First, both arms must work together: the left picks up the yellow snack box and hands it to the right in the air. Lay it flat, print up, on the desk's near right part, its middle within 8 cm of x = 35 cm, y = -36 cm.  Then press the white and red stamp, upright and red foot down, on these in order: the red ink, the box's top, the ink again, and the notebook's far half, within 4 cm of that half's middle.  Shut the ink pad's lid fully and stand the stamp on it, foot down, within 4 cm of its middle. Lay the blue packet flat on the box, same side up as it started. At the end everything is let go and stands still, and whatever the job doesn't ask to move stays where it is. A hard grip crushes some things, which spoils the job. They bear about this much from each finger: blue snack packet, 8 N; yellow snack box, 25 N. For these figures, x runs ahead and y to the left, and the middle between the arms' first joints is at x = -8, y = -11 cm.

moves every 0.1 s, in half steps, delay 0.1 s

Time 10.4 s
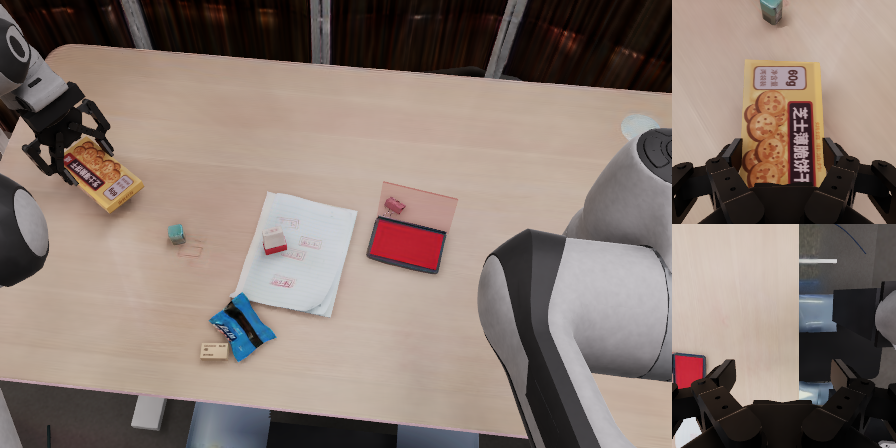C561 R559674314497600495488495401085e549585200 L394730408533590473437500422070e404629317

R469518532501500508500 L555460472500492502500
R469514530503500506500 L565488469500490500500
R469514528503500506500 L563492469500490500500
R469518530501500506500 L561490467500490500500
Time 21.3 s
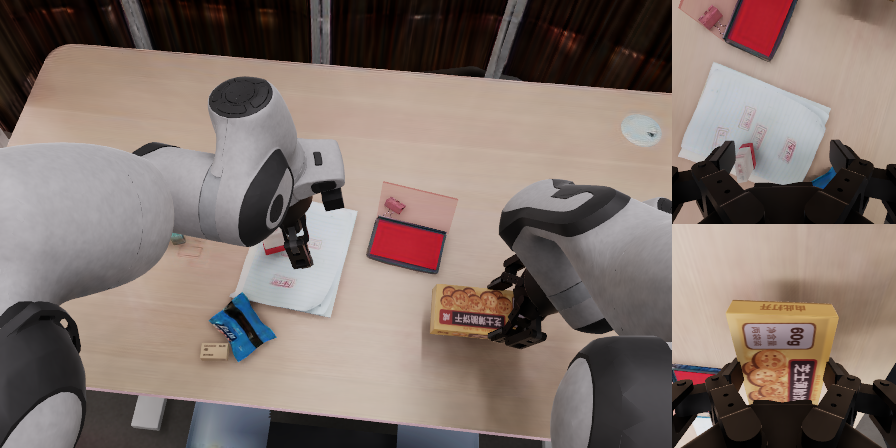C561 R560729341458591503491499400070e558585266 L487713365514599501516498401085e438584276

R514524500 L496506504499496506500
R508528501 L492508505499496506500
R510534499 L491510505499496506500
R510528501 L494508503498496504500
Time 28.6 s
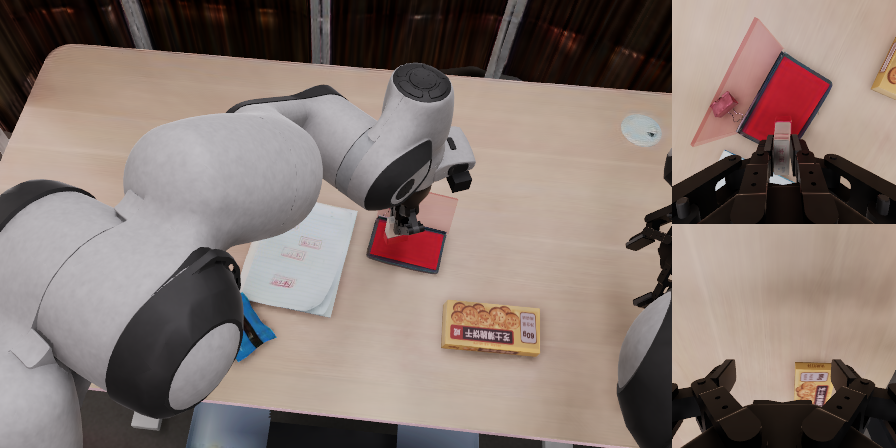C561 R609714351465594503491499400085e569589270 L526724377500600499526499404015e458604297

L525518503
L513510505
L505510506
L500514504
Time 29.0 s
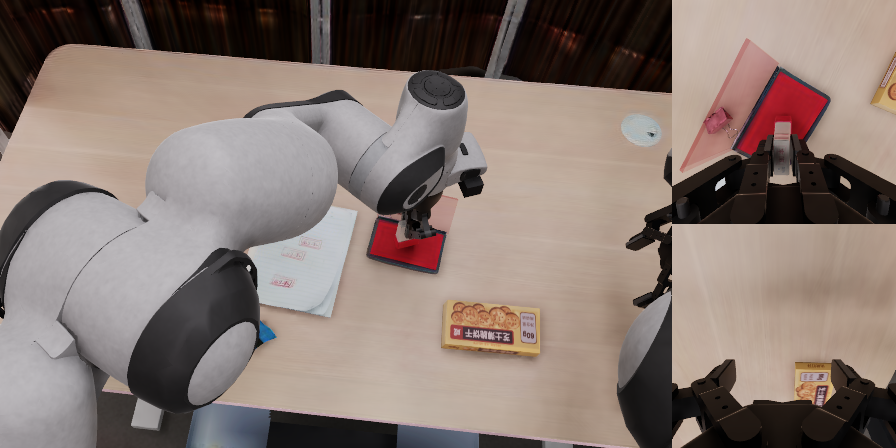C561 R609714351465594503491499400085e569589270 L530727377500600499526499404015e461607299

L500518504
L500512504
L500512504
L500512504
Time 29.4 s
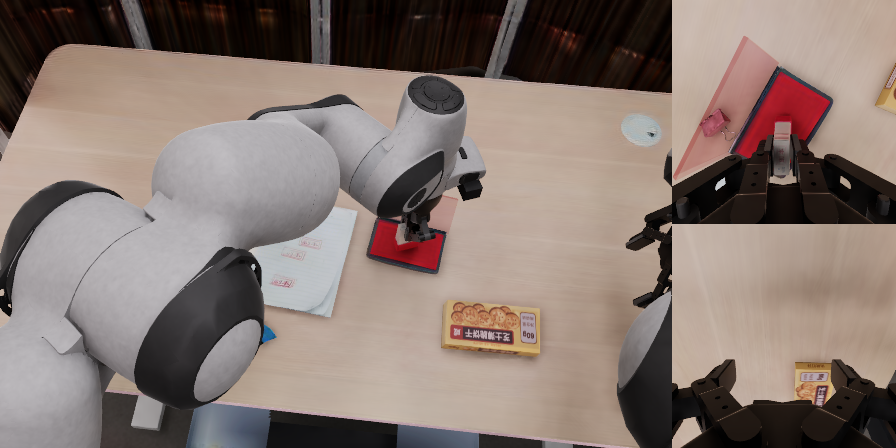C561 R609714351465594503491499400085e569589270 L530729377500600499526499404015e461609300

L500512504
L500508504
L500504504
L500504502
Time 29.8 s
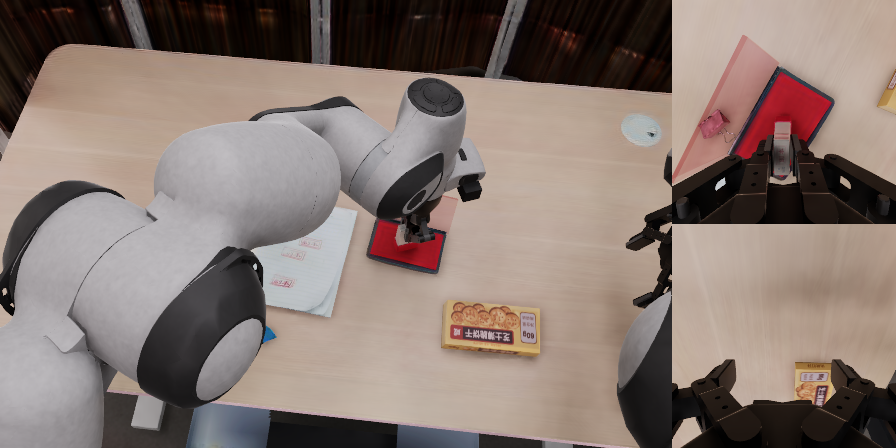C561 R609714351465594503491499400085e569589270 L530730377500600499527499404015e461609300

L500504502
L500504500
L500504500
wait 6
L500488500
L500472502
L513458487
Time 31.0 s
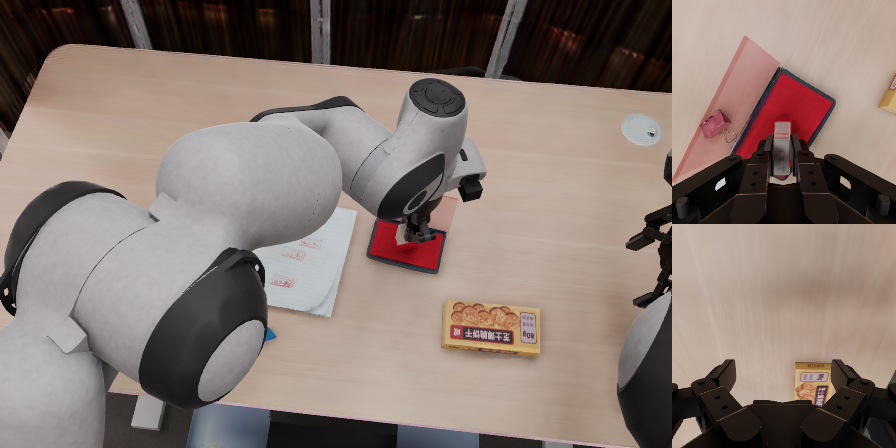C561 R609714351465594503491499400085e569589270 L530730378500600500527500404015e462608300

L525452467
L539468449
L540482447
L539490449
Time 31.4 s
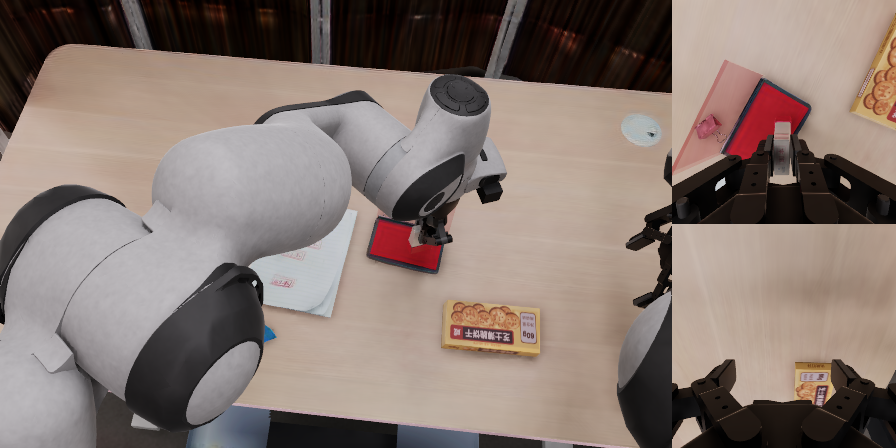C561 R609714351465594503491499400085e569589270 L536723370499600500526500404015e463605295

L541488451
L543488449
L541492449
L539494449
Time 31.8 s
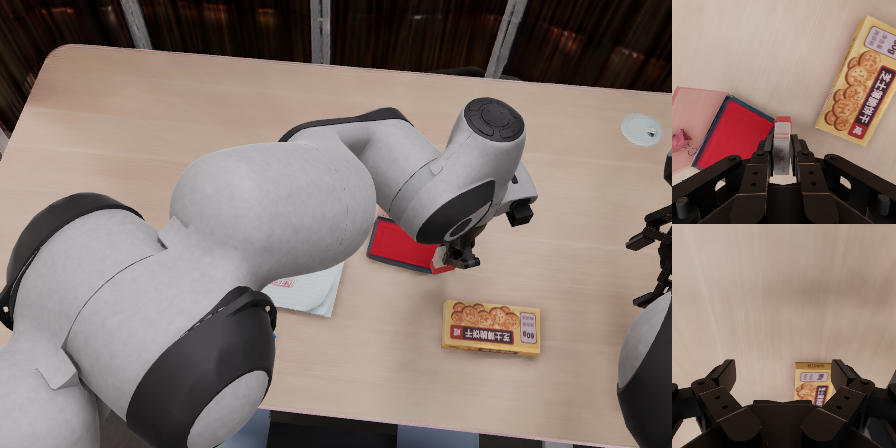C561 R609714351465594503491499400085e569589270 L544722362500600500527500404015e465604292

L541494451
L541494451
L541496451
L539498451
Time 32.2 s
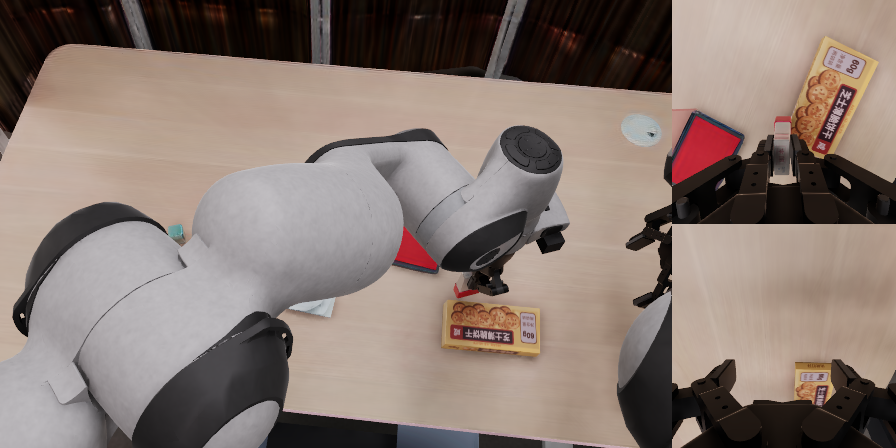C561 R609714351465594503491499400085e569589270 L554722350500600500527500404015e469604289

L537500456
L525500471
L518508482
L515512486
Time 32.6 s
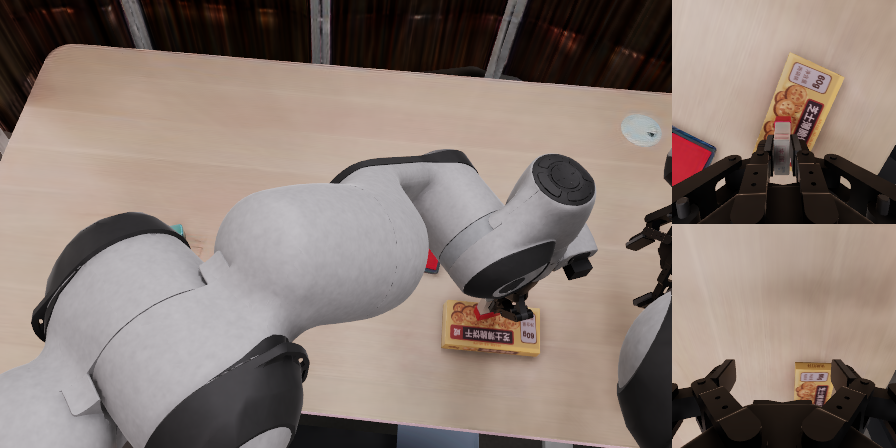C561 R609714351465594503491499400085e569589270 L559723344500600500527500404015e471604287

L518516482
L516510482
L507502491
L502502498
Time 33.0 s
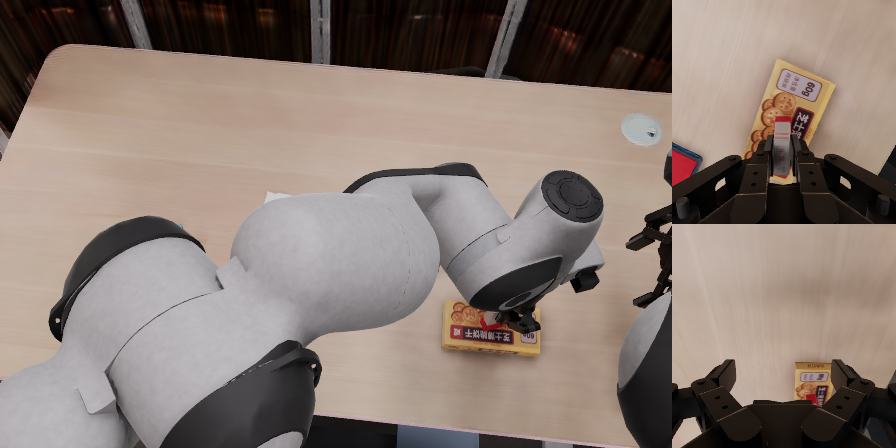C561 R609714351465594503491499400085e569589270 L562726340500600500527500404015e473606287

L502508500
L502512500
L502506500
L500504500
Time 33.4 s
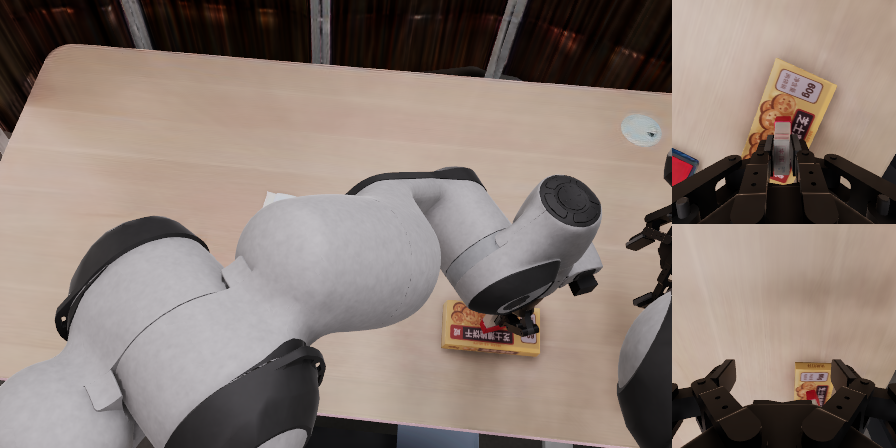C561 R609714351465594503491499400085e569589270 L562728340500600500527500404015e474607288

L500506500
L500506500
L500504500
L500504500
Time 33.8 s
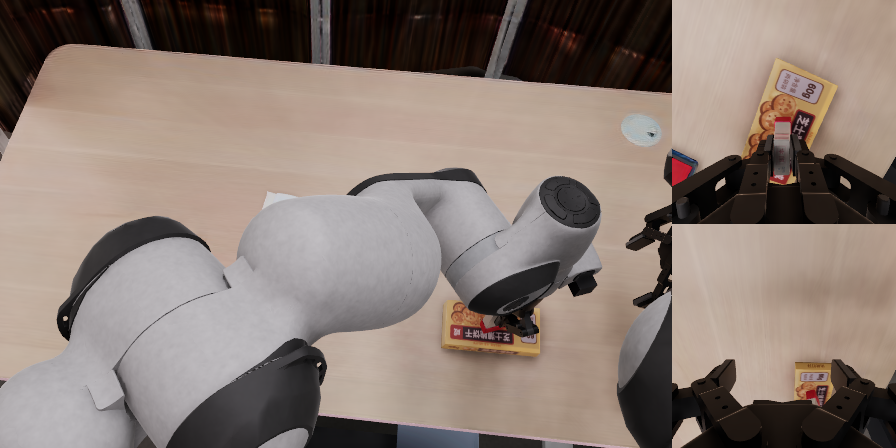C561 R609714351465594503491499400085e569589270 L562728340500600500527500404015e473606287

L500504500
L500504500
L500504500
L500504500
L500504500
L500504500
L500504500
L500504500
L500504500
L500504500
L500488500
L500472500
L486460516
L471456527
L458472543
L456486543
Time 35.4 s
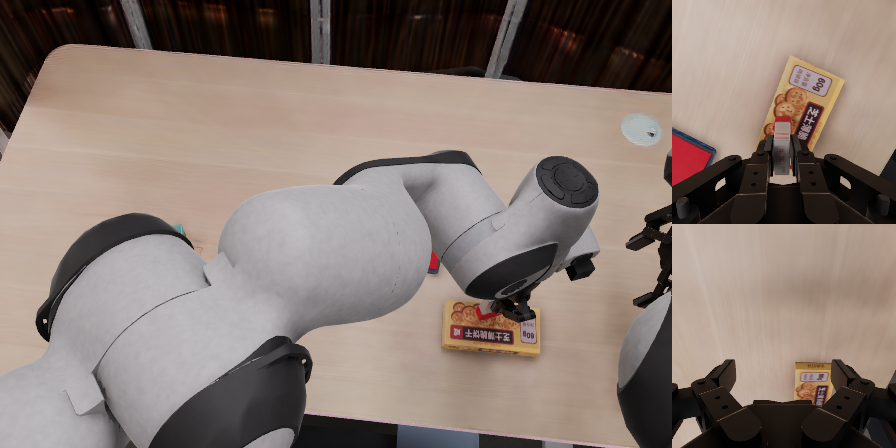C561 R609714351465594503491499400085e569589270 L558722346499600501527501404015e470604288

R482502520500504498460 L458494541
R464506538500506498460 L458494543
R451510552500506496460 L459496545
R457512551500506498460 L459498545
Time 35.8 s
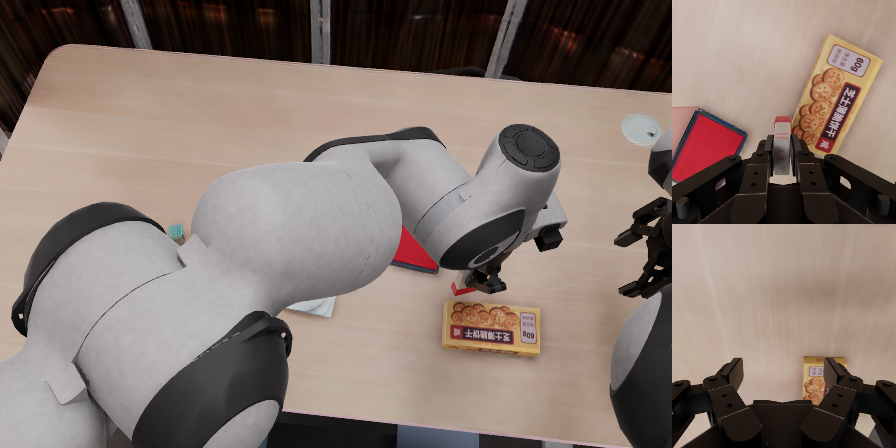C561 R602715357467594504488500401063e567589272 L549722356499600500527501404015e467603290

R465510550500506498460 L460498543
R463508550500506500460 L461498545
R459510551500506498460 L461500547
R459512551498506498467 L461502547
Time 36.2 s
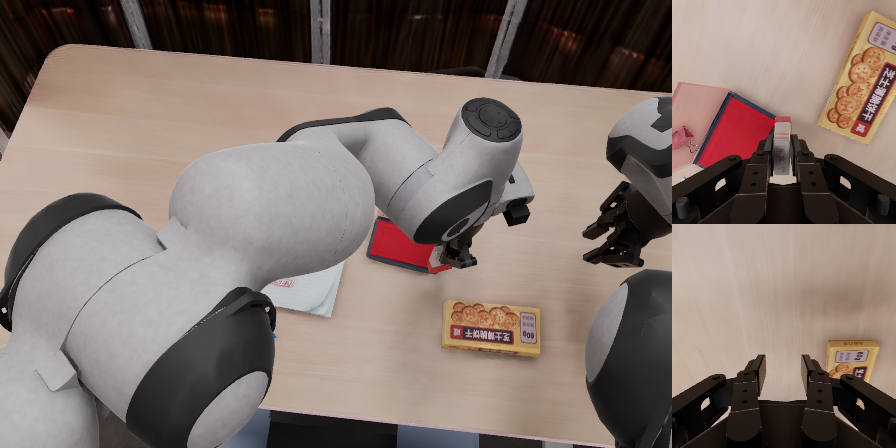C561 R595716365467594505484500401028e565591276 L541722365499600500527501404015e464604293

R461512549498506498477 L461506545
R461510551500506500486 L463508544
R461510551500506498500 L466518540
R461510549500506498500 L472528535
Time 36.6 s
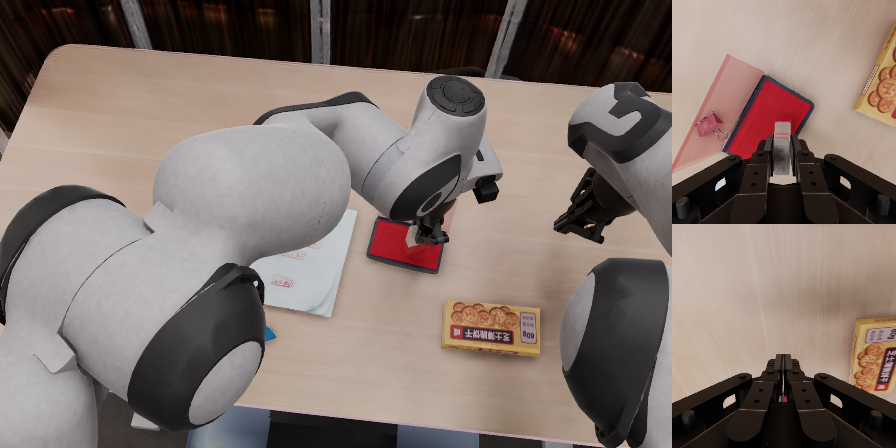C561 R586718376468595507479500402001e563594281 L531725376499600500527500404015e462606297

R463510546498506498500 L486528518
R470510540 L498516504
R479508532500504500499 L506506497
R490504519 L504500498
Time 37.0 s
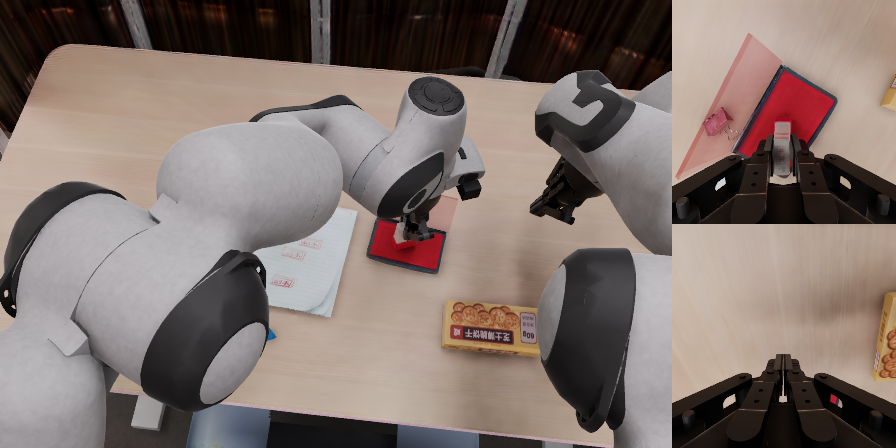C561 R579720384469595507476500403001e561597285 L530730378499600500526500404015e462609300

R489502513 L500502500
R488504515
R486504518498502498499 L502500500
R488506517 L502502500
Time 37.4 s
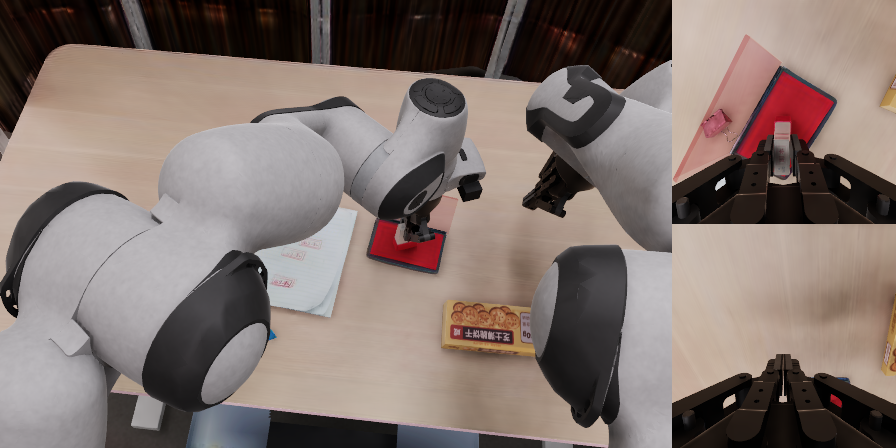C561 R576720387469595508475500403001e561598286 L530730378499600500527500404015e462609300

R493504513 L502504500
R493504513 L502504500
R491504513500502500499 L500506498
R491504511 L500506498
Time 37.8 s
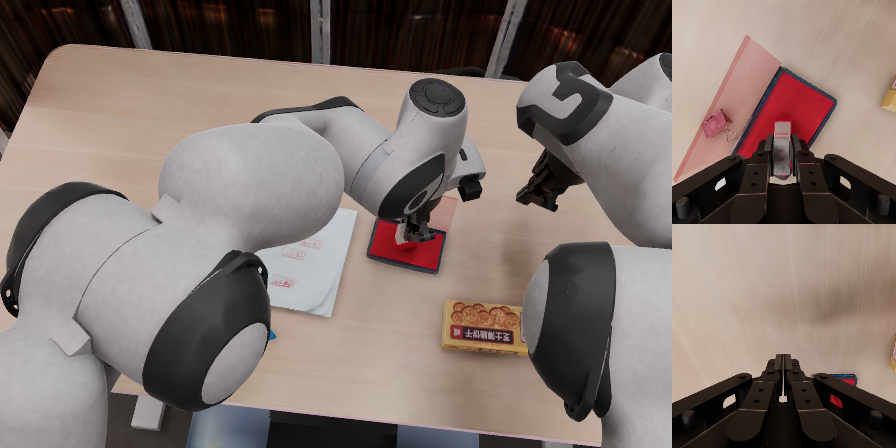C561 R575720389470595508474500403001e560599288 L530730378500600500527500404015e462609300

R497502506 L500506498
R500504502 L500506498
R502504502 L500506498
L500506498
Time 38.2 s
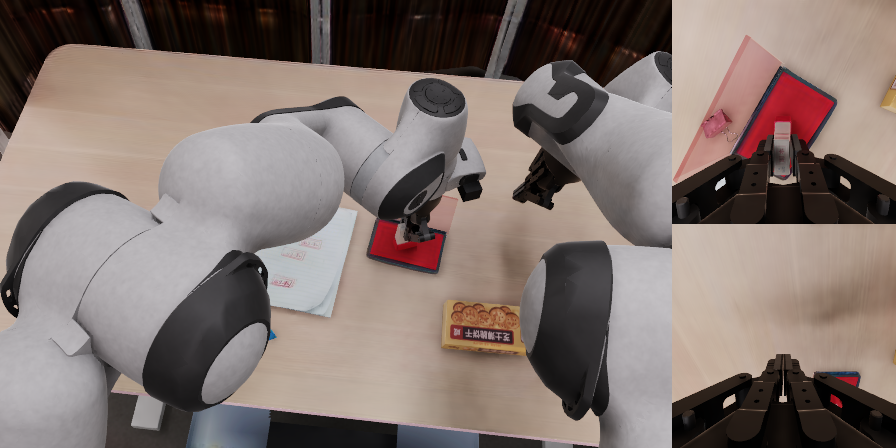C561 R574720389470595508474500403001e560599288 L530730378500600500527500404015e462609300

L500506498
L500506498
L500506498
L500506498
L500506498
L500506498
L502506498
L502506498
L500506498
L500490498
L500474498
L480460502
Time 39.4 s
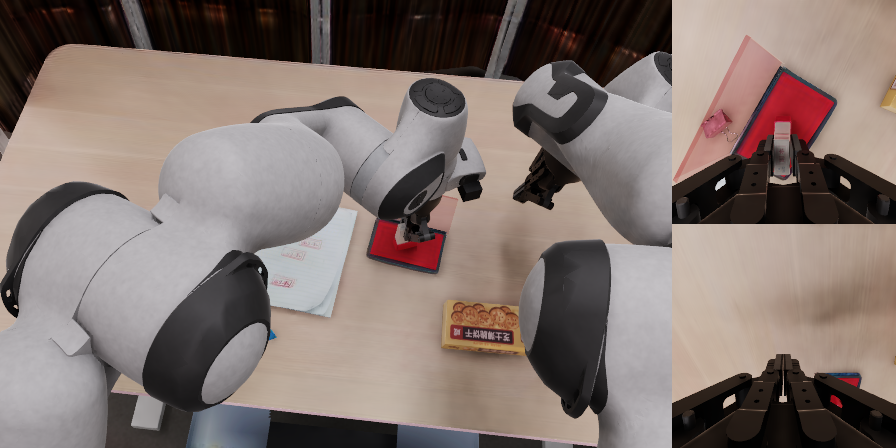C561 R574721390470595508474500403001e560600288 L530730378500600500527500404015e462608299

L458454507
R475510511 L439470509
R452520521 L435488509
R435528529 L439496509
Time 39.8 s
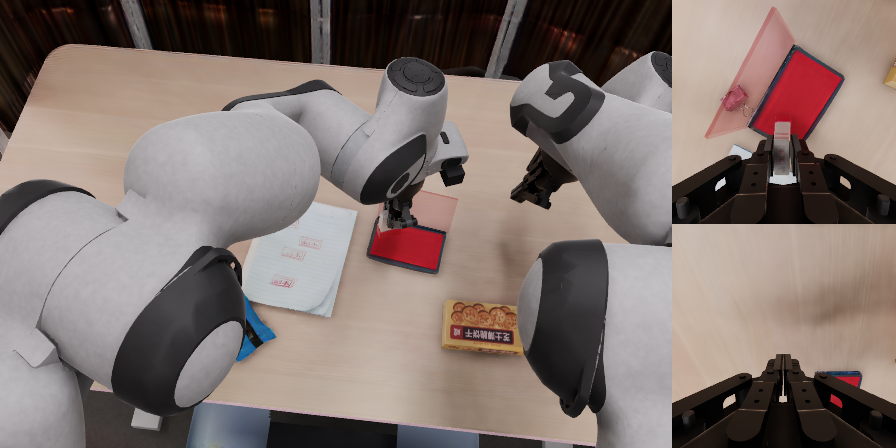C561 R570722391469595507474499403001e558601290 L519724381499600500527500404015e457603297

R439526527 L439494509
R444520524 L437494511
R444518524 L437496509
R438516523 L439500509
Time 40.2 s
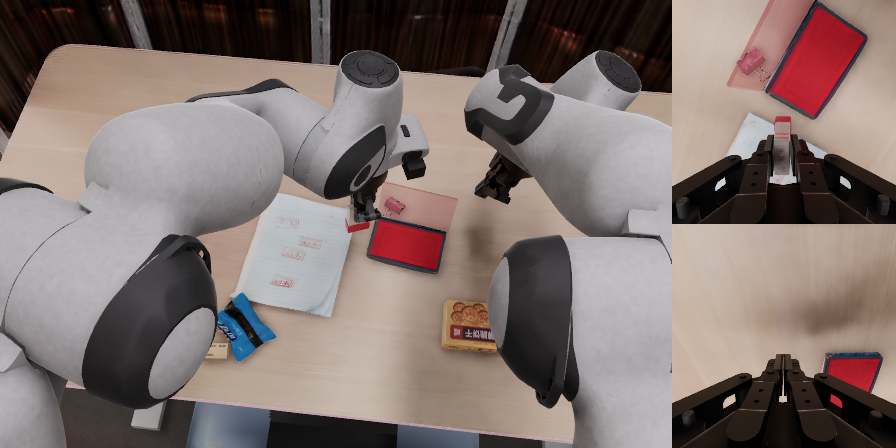C561 R557727396470595508474499403001e554604293 L506724383499600500527500404015e452601297

R438514521 L439500509
R438506519 L439502511
R437504517 L439504511
R443492496 L445518508
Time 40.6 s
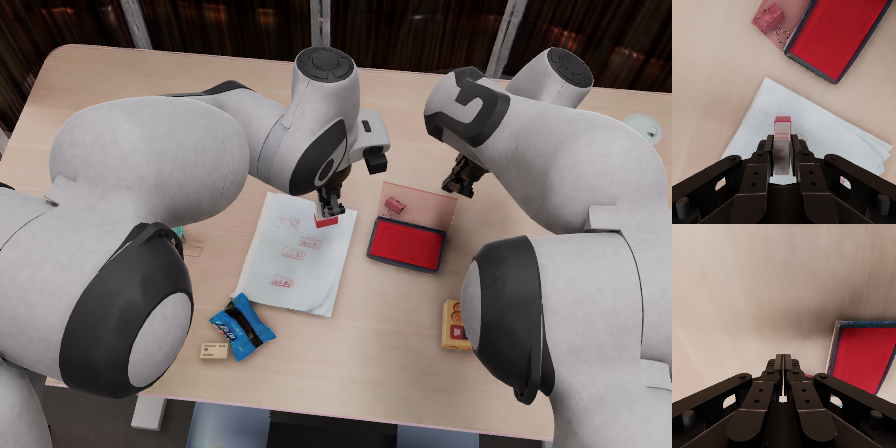C561 R544729400469595508474499403001e550606295 L492725386499600500527500404015e448600297

R451480477 L453528507
R471466457 L476530503
R484460449 L496524500
R490476443 L506512497
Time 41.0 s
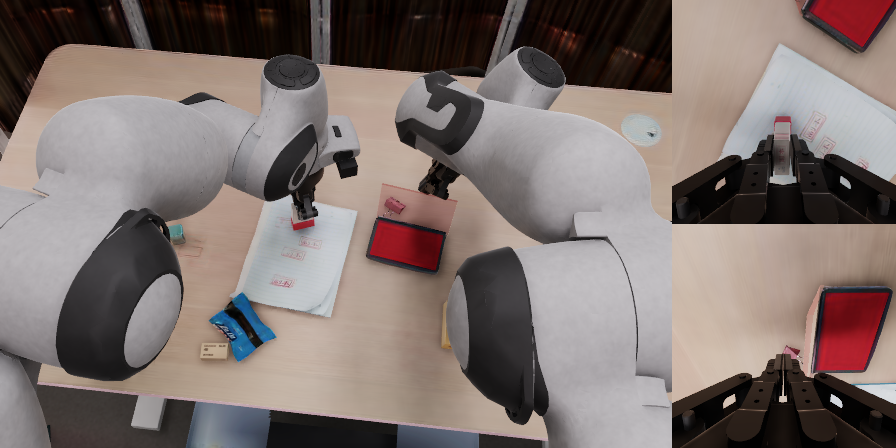C561 R536725395469595508474499403001e548602291 L486731387499600500527500404015e446601299

R488492443 L504508500
R485512441 L502506500
R483522439 L502506500
R485540441 L502506500
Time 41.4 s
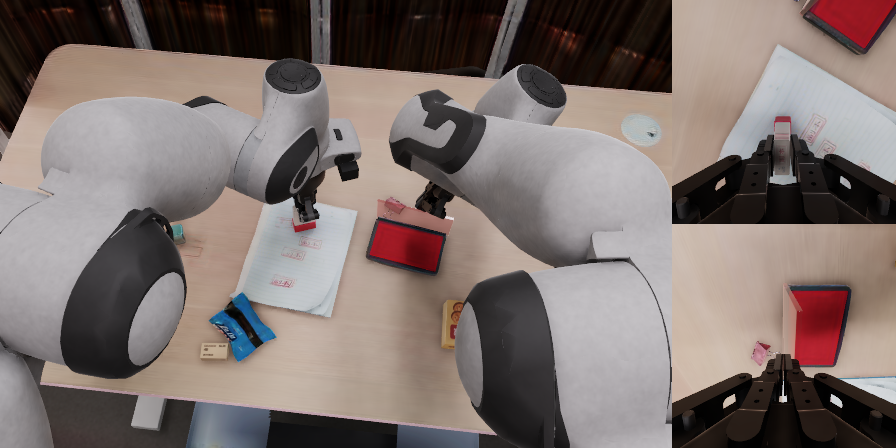C561 R534723385470595508474499404001e547596284 L486732387499600500527500404015e446601300

R489550451 L502506500
R493534473 L502506500
R494520487 L502506500
R497520490 L502506500
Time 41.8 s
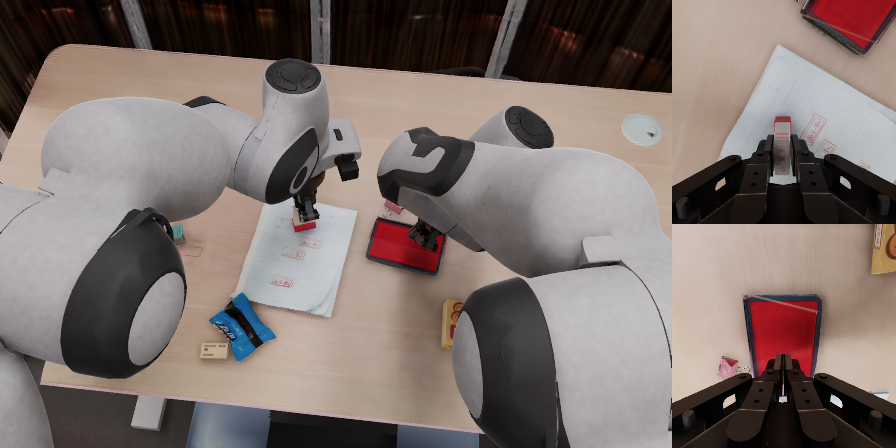C561 R531731376470595508474499404001e546595284 L486732387499600500527500404015e446601300

R499528488 L502506500
R499524492 L502506500
R498514496 L502506500
R498512498 L502506500
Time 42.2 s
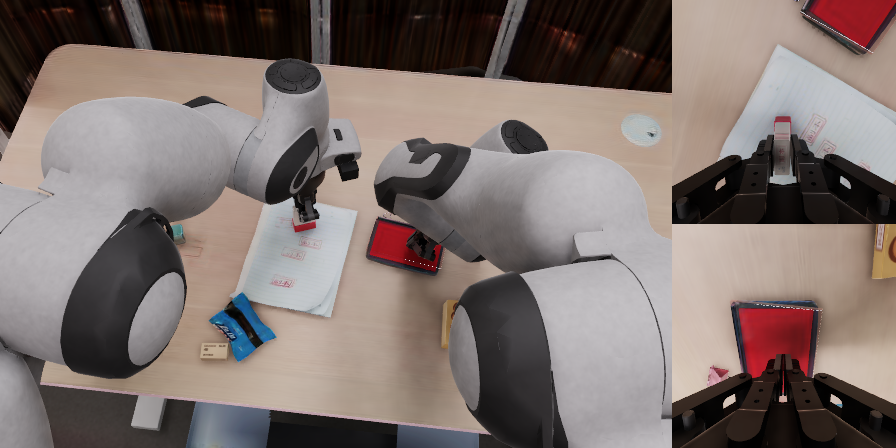C561 R531735375470595508474499404001e546597285 L486732387499600500527500404015e446601300

R500514498 L502506500
R502512498 L502506500
R500510500 L502506500
R498510500 L502506500
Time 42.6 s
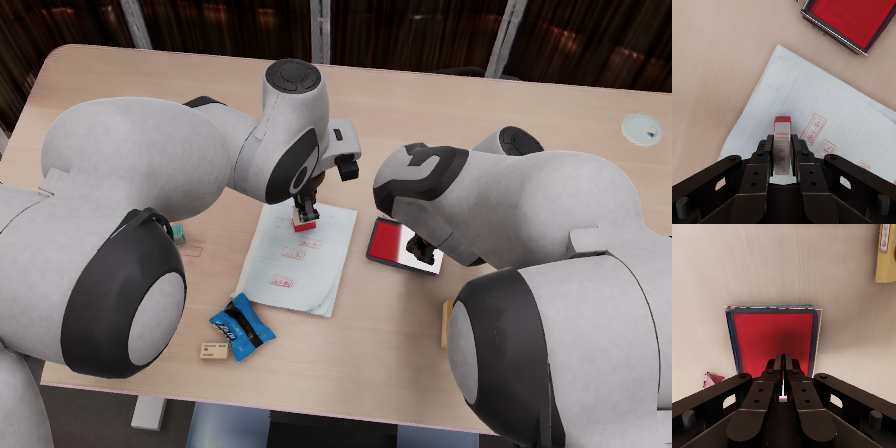C561 R531738374470595508474499404001e546598287 L486732387499600500527500404015e446601300

R498508500 L502506500
L502506500
L502506500
L502506500
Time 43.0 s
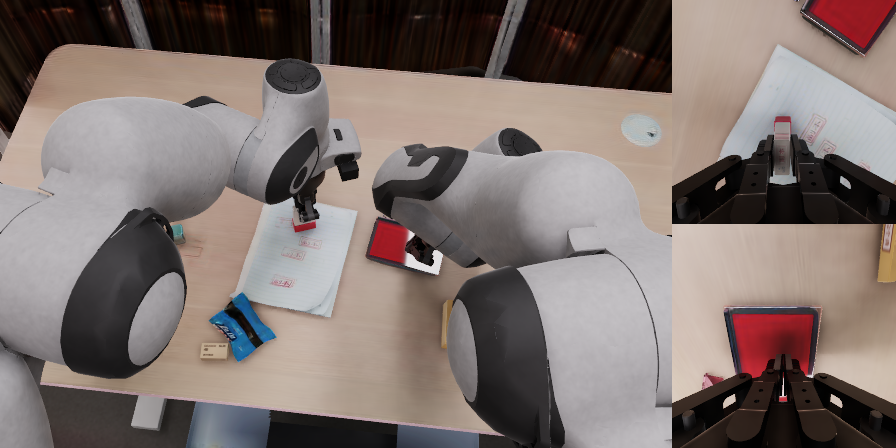C561 R531738374470595508474499404001e546598287 L486732387499600500527500404015e446601300

L502506500
L502506500
L502506500
L502506500
L502506500
L502506500
L502506500
L502506500
L502506500
R502482500 L502490500
R502462500 L502474500
R512438497 L518460496
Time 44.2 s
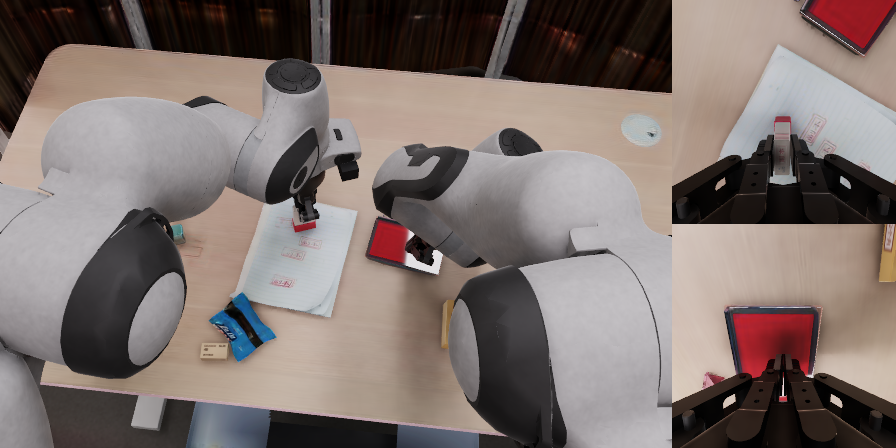C561 R531737375470595508474500403001e547597286 L486731387500600500527500404015e446601299

R523428489498498500499 L531454491
R544444481498496500499 L547468485
R556458480498496500499 L549482487
R564472479500496500540 L549488487
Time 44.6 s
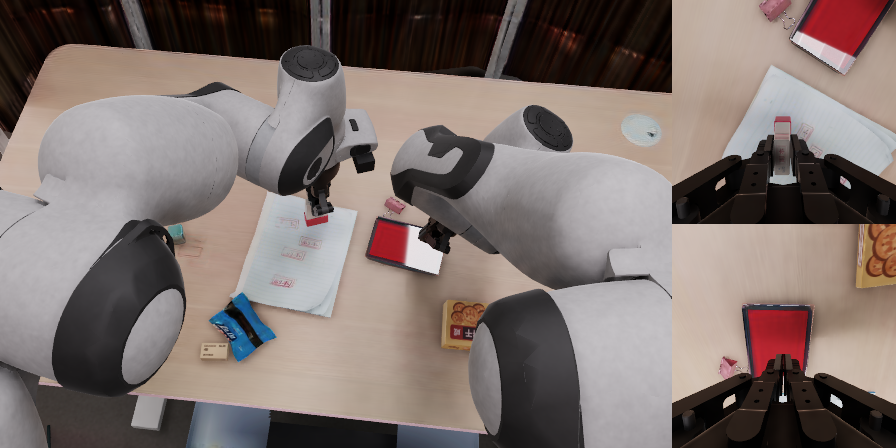C561 R539725373469595507476500403001e550591279 L494724386500600500526500404015e448599297

R564474479500494500540 L551488488
R564480477500494500540 L551490488
R566482477498496502540 L549492489
R566484477500496502540 L549494489
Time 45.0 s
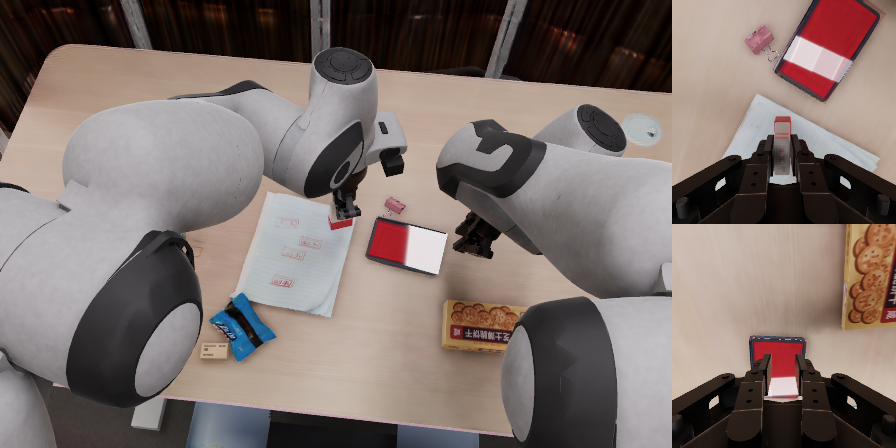C561 R550722370469595507479500402027e553589275 L503723384500600500527500404015e451600296

R564484477500496502540 L551494488
R566486477500496500540 L551494488
R566486477498496500535 L549494491
R566484479500496500526 L549496489
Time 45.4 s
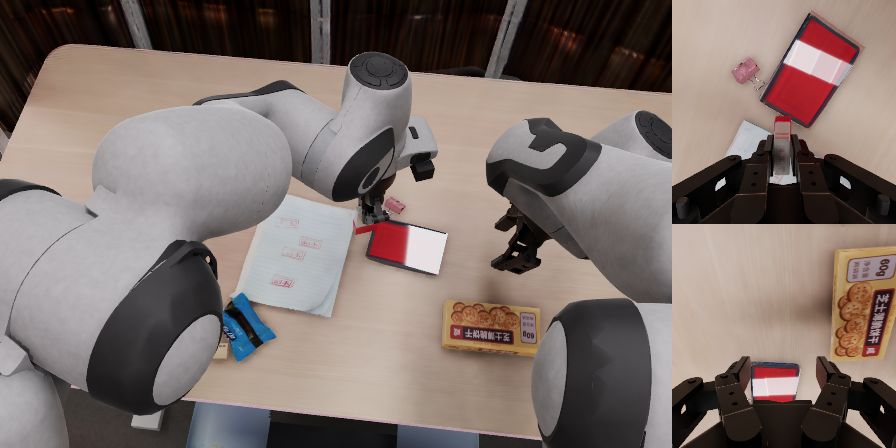C561 R566720365468595506481500402068e558588273 L514723381500600500527500404015e455602296

R564484481500496502516 L551498488
R564484479500496502507 L551500488
R566486479498494502500 L549502491
R564486481 L543512491
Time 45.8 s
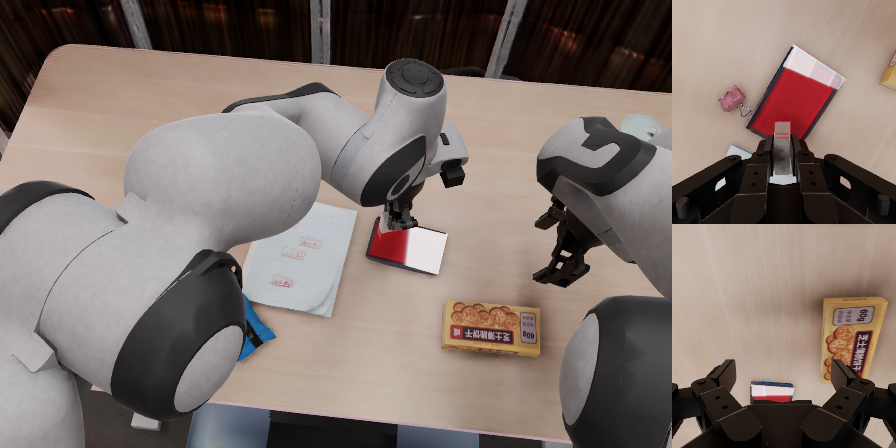C561 R580718361467594505484500401085e561588271 L525723379500600500527500404015e459605297

R564486481498496500500 L539522492
R564488481500496500500 L522524496
R566488481500496502500 L506520501
R539490488 L496506502
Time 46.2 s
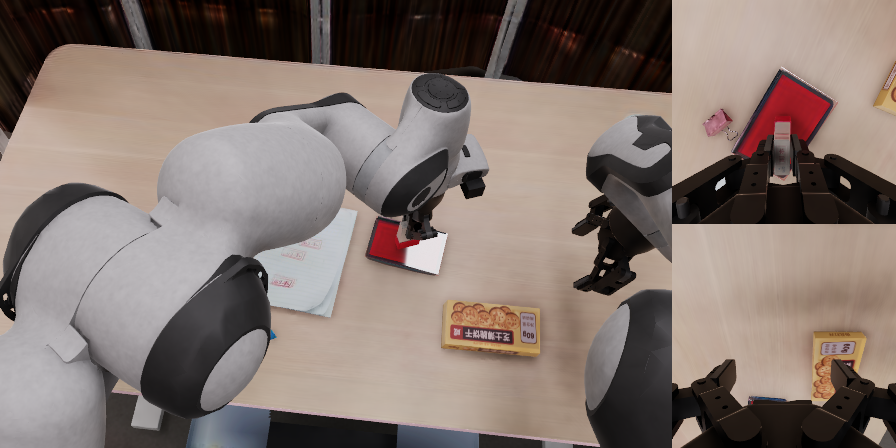C561 R592717358467594505486500401085e564588271 L530728378500600500527500404015e462608298

R533490490 L500502500
R531492491498496500500 L502502498
R543490487 L502504498
R529492489
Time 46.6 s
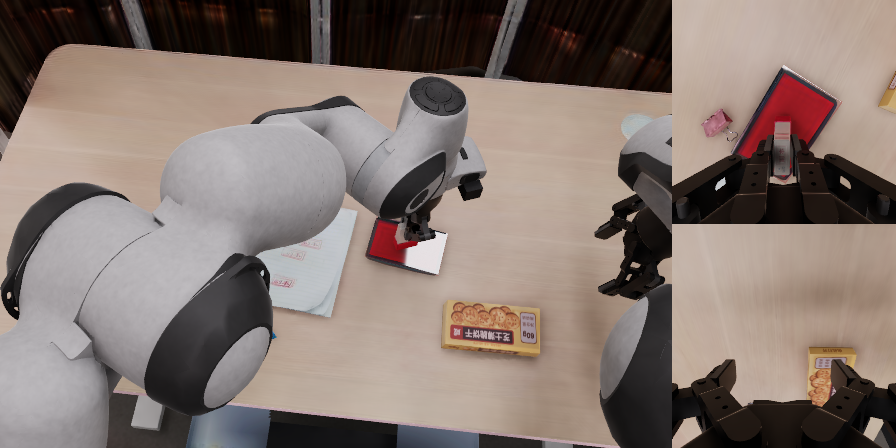C561 R601715355466594504488500401085e567588271 L530730378500600500527500404015e463609299

R515492494
R511494495500498500500
R521494494
R521494492
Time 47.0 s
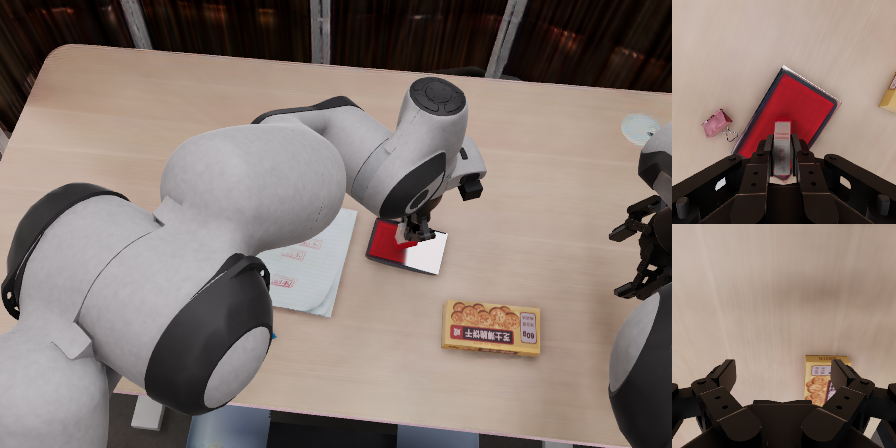C561 R605715354466594504489500401085e568589271 L530730378500600500527500404015e463609299

R515494494
R511492495498498500500
R513492494
R515494494
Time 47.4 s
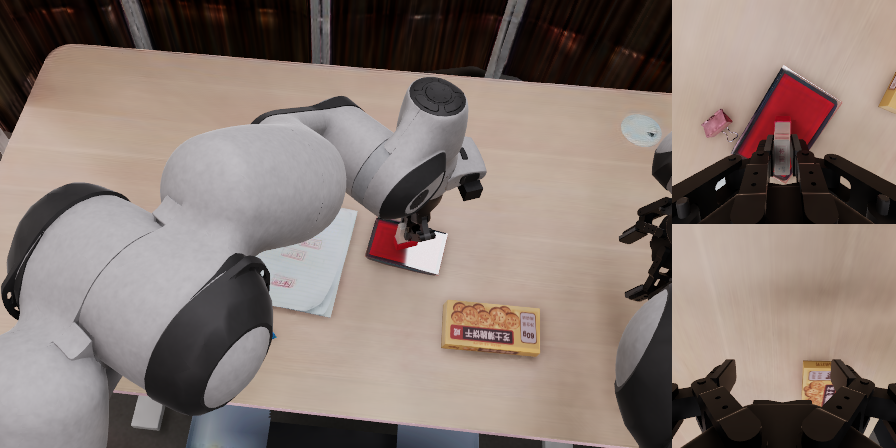C561 R607715354466594503489500401085e569589271 L530730378500600500527500404015e463609299

R509496495
R502496496
R498494498
R500494498
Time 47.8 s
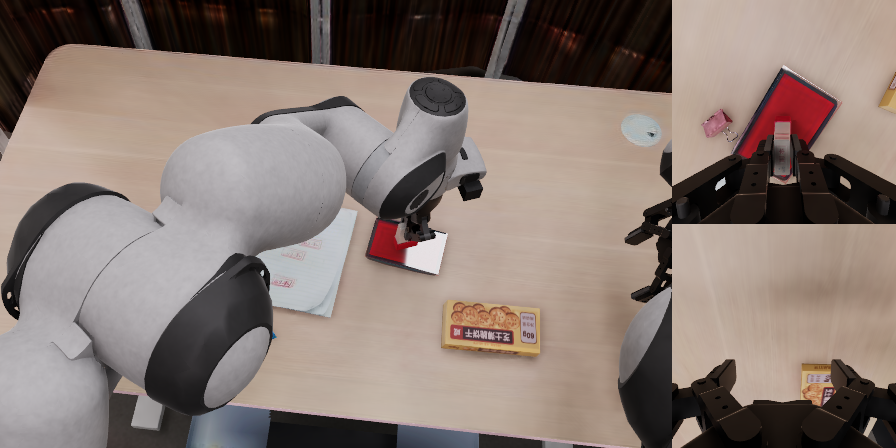C561 R609714353466594503490500401085e570589271 L530730378500600500527500404015e463609299

R500494498
hold
hold
hold
